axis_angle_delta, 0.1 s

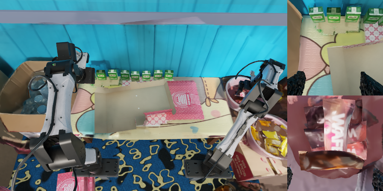R 404 -563 39, 2 -1 -100, -33 -94 0, 92. L 338 306 264, 57 0 -82, 0 -100 0, 64. Camera -147 49 854, 55 -1 -83, 1 -100 1

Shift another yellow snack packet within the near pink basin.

right position: -2.6 -0.2 6.4; rotation: -0.45 -0.49 0.75 2.5; gripper: 7.4
left position: 0.0 0.0 0.0; rotation: -0.73 -0.46 -0.51 0.1; gripper: 6.4
